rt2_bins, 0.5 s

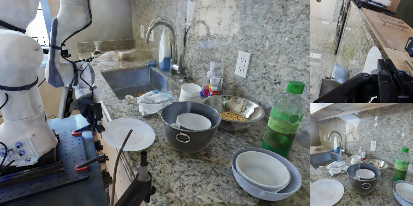R 219 -53 226, 15 -97 -19, -30 14 -94, 4. Camera 160 -680 631, 35 82 -45, 92 -39 0

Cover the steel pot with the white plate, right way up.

0 131 132 181 116 109 126 255
